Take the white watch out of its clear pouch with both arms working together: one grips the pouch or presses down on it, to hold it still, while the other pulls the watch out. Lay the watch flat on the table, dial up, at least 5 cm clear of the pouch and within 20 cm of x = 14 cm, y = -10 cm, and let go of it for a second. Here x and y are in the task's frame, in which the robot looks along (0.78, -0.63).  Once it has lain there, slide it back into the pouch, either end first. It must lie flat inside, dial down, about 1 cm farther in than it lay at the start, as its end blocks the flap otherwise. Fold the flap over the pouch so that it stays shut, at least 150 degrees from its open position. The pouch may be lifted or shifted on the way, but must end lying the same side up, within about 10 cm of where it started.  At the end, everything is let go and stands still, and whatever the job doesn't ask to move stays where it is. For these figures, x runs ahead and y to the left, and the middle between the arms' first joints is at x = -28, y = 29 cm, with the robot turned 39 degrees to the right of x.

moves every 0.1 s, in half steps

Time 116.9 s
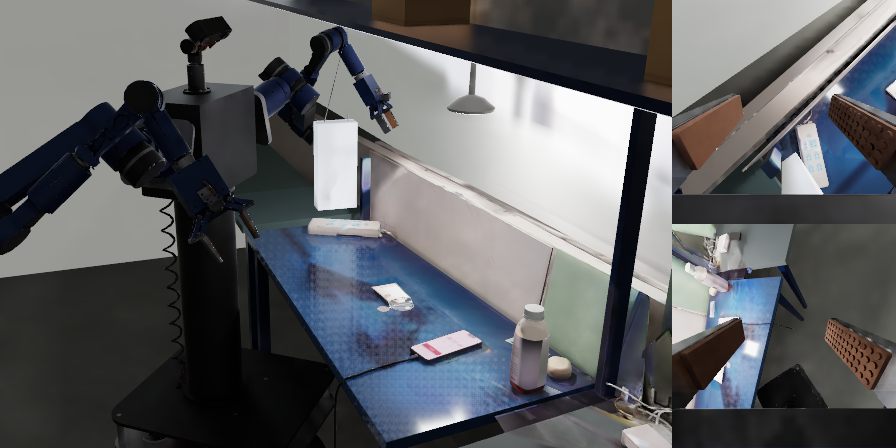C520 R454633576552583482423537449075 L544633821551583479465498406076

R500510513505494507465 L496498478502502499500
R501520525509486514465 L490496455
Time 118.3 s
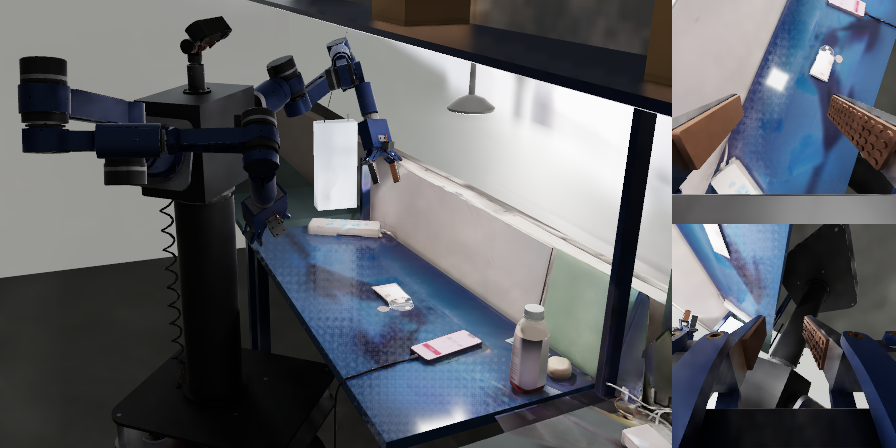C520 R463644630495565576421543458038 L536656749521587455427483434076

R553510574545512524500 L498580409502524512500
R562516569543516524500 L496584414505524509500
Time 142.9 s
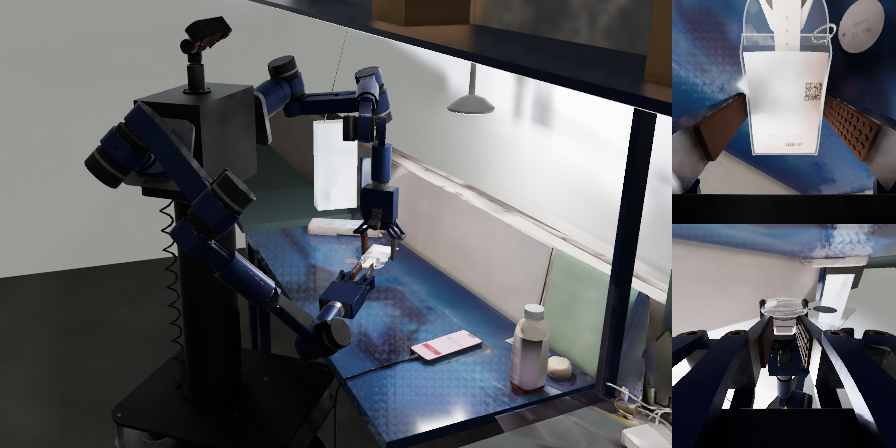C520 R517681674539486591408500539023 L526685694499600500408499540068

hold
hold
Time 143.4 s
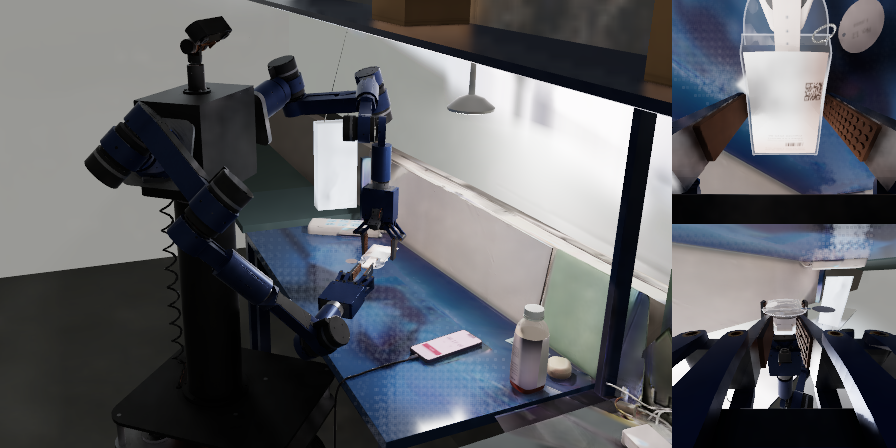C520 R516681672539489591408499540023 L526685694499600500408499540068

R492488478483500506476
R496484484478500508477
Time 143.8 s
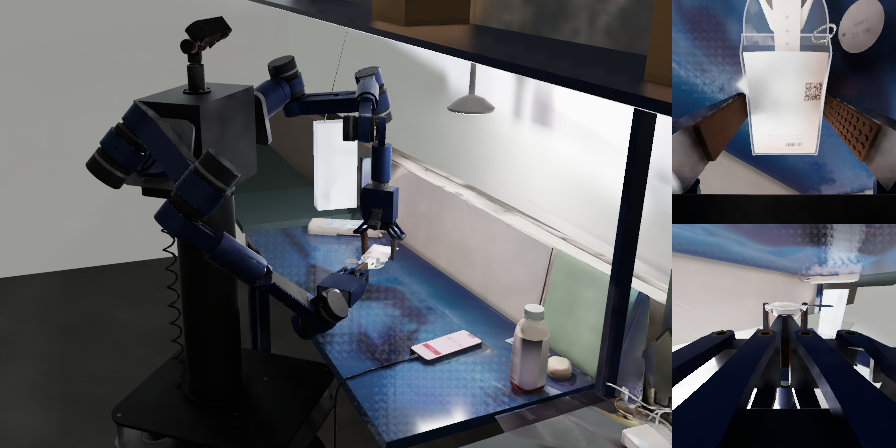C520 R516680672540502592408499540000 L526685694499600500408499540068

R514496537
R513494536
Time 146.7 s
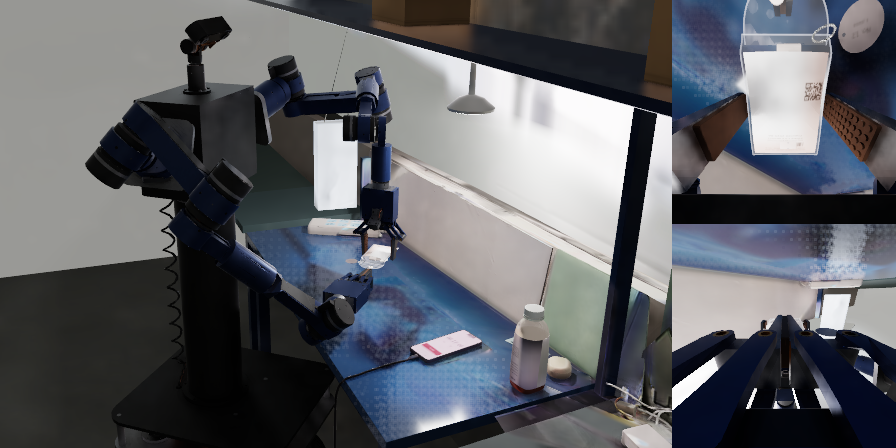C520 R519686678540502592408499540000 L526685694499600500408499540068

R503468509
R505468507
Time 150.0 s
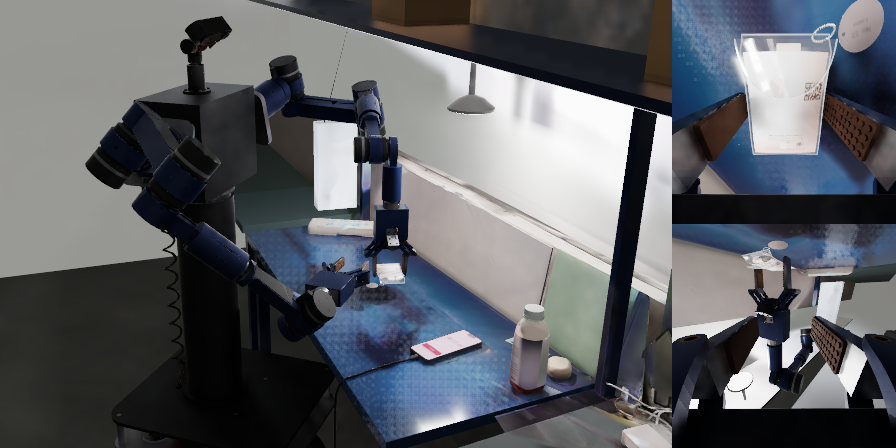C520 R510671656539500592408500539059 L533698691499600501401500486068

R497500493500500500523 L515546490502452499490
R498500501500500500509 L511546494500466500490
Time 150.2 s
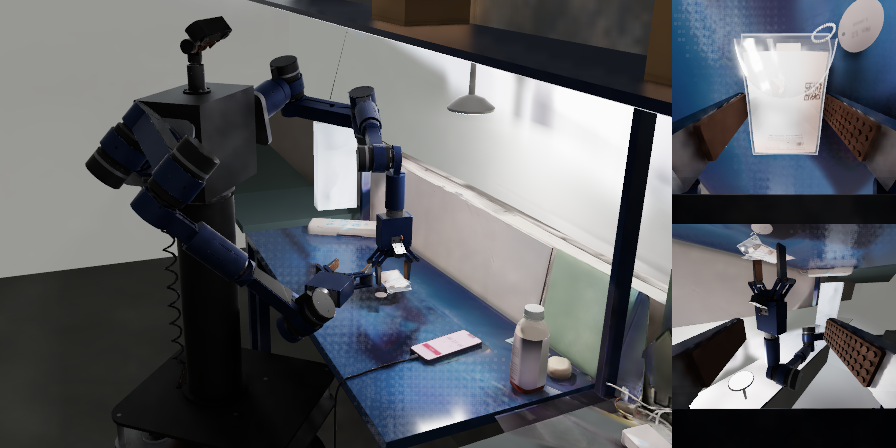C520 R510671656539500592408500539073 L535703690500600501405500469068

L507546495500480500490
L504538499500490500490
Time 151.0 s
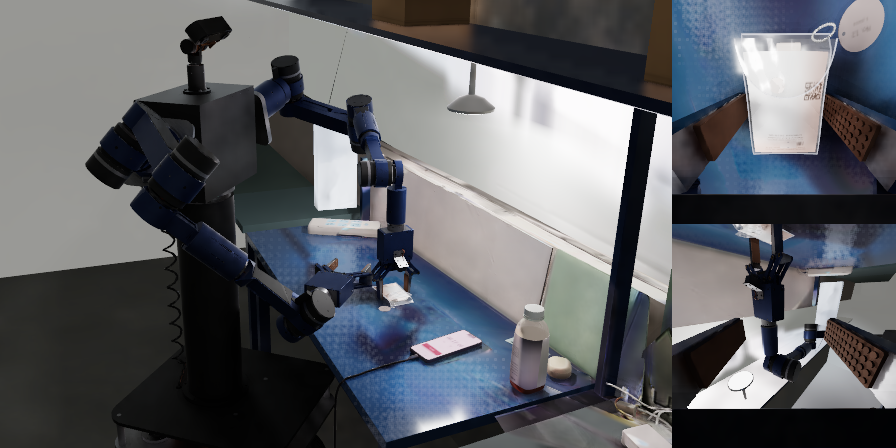C520 R509671656539500592408500539074 L536711690499600501407500463068

L500500500500500500508
L500500500500500500507
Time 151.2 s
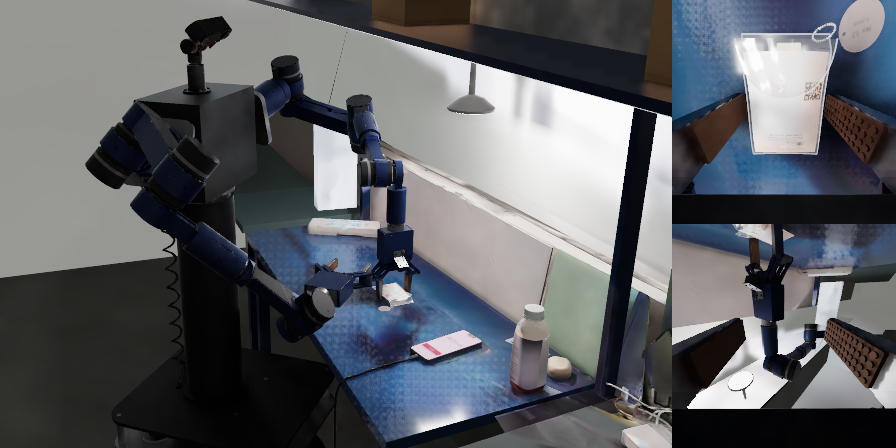C520 R509671656539500592408500539074 L536711690499600501407500463072

hold
hold
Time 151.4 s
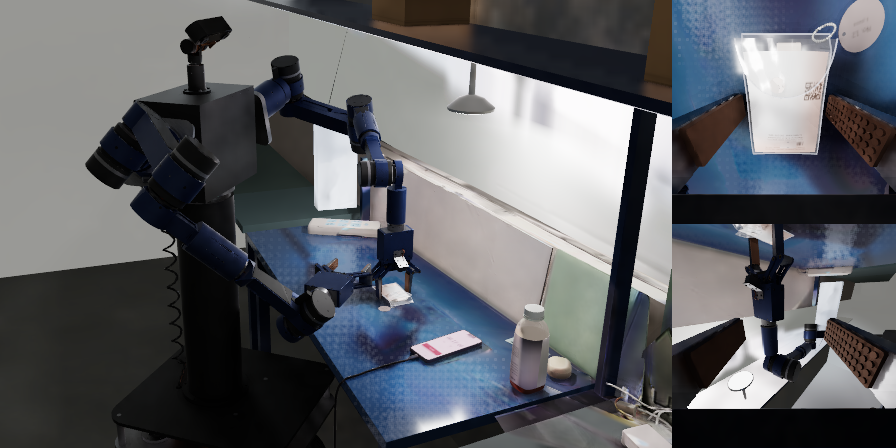C520 R509671656539499592408500539074 L536711690499600501407500463074

hold
hold
L500484500
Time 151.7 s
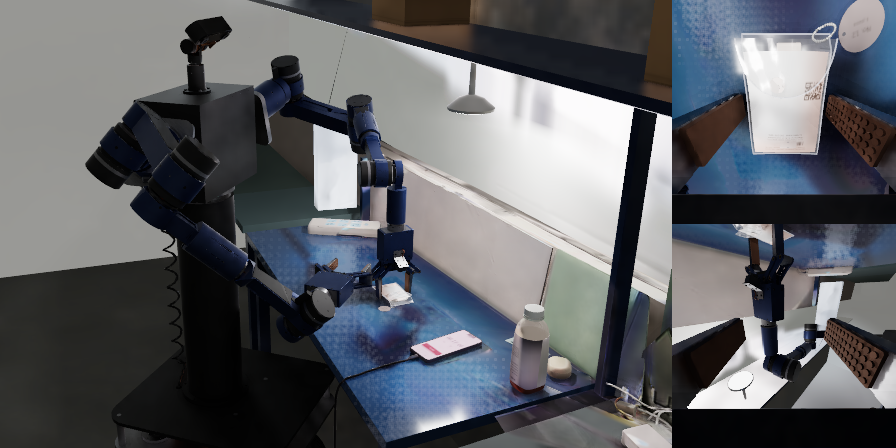C520 R509671656539499592408500539074 L535710690499600501407500463074

L500470500
L502450499
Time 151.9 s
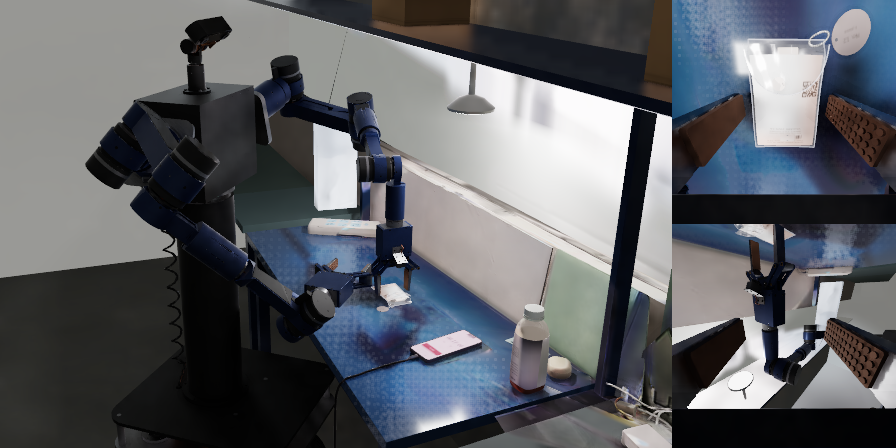C520 R509671656539499592408500539074 L535706690499600501407500464074

L502436499
L502446499
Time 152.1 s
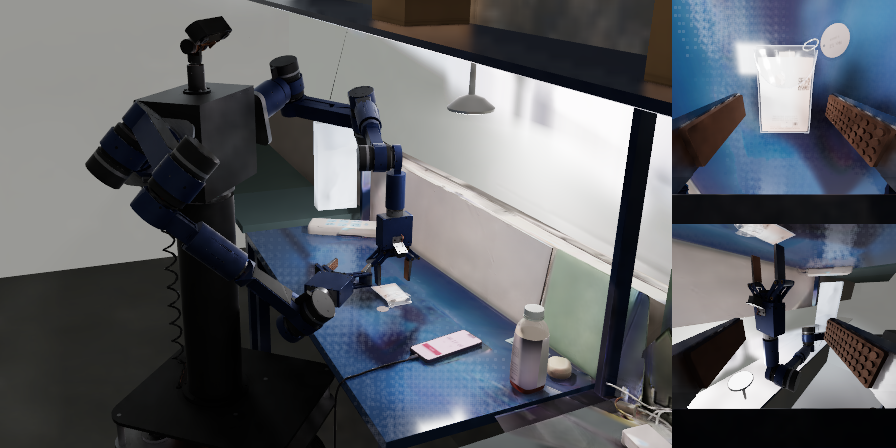C520 R509671656539499592408500539074 L535700690499600500407500464074

L502460499
L502478499
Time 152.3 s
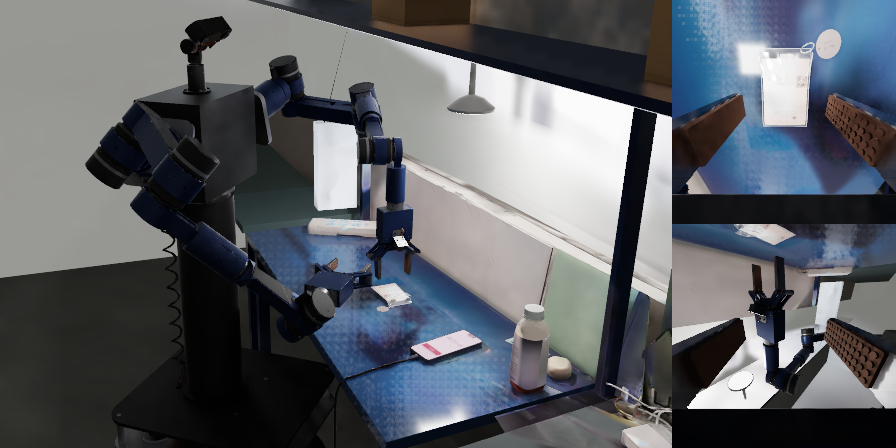C520 R509671656539499592408500539074 L535696690500600500407500464074

L502494499
hold
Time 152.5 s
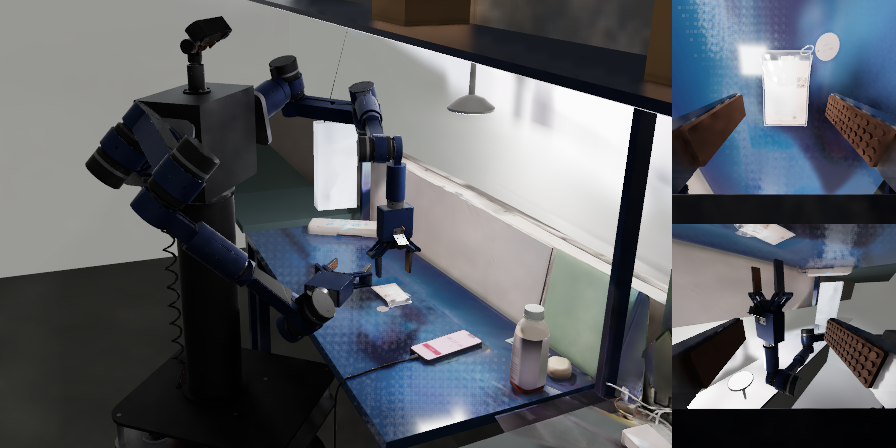C520 R509671656539499592408500539074 L535696689500600500407500464074

hold
hold
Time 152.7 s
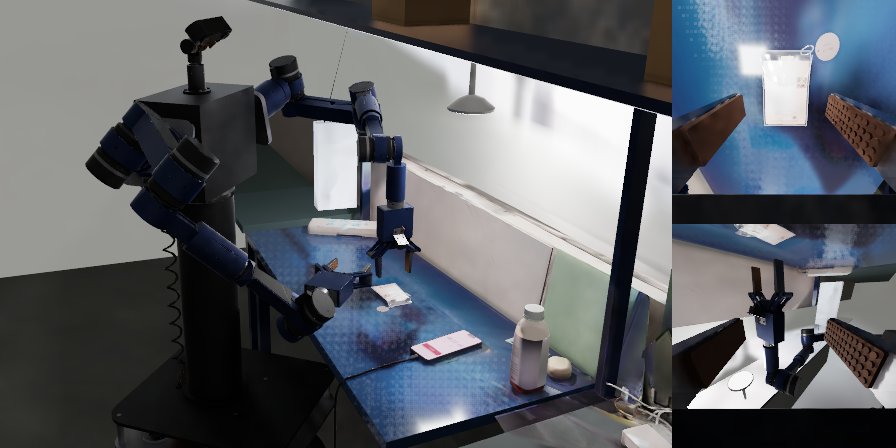C520 R509671656539499592408500539074 L535696689500600500407500464074

hold
hold
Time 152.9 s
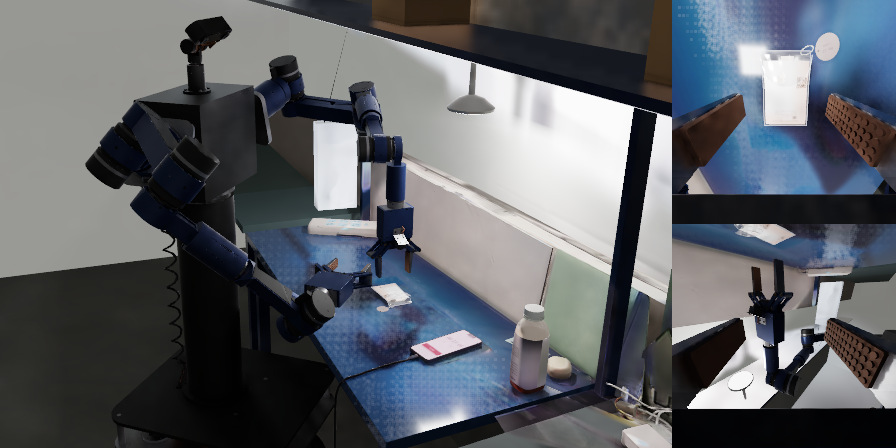C520 R509671656539499592408500539074 L535696689500600500407500464074

hold
hold
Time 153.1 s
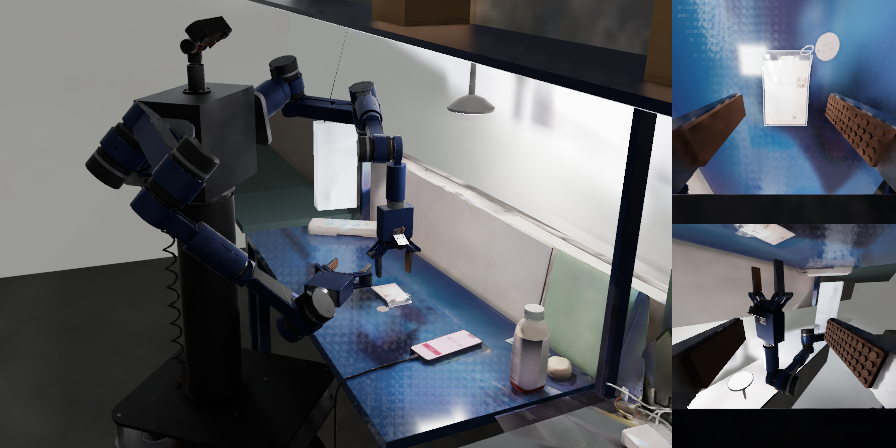C520 R509671656539499592408500539074 L535696689500600500407500464074

hold
hold
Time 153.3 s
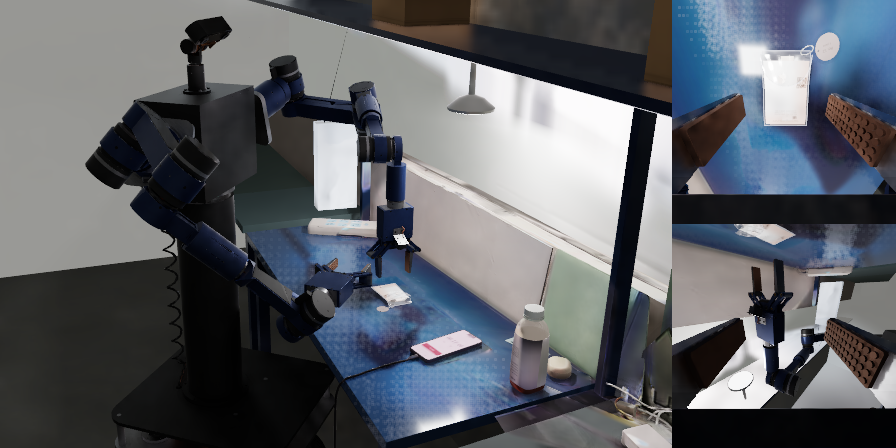C520 R509671656539499592408500539074 L535696689500600500407500464074

hold
hold
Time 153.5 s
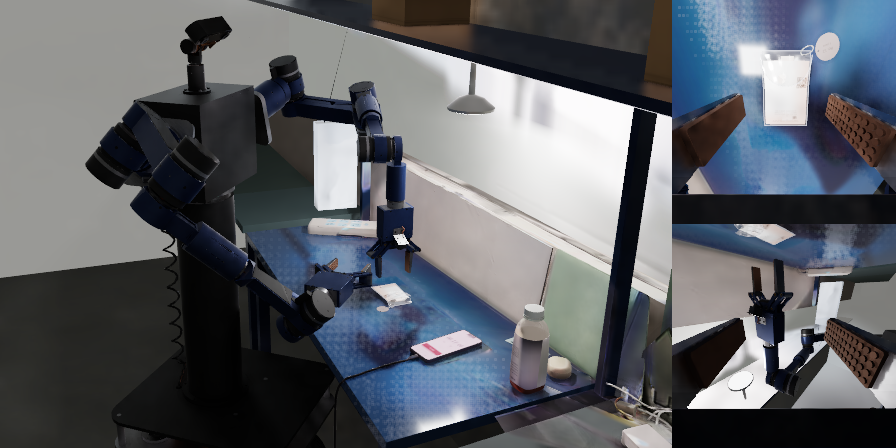C520 R509671656539499592408500539074 L535696689500600500407500464074

done
